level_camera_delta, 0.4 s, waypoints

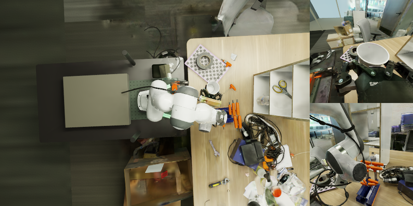R 342 1783 101, 22 43 88, 97 0 -24, 80. Camera 1996, -4 100 -1, 100 4 0

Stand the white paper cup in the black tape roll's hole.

R494506565499494500500
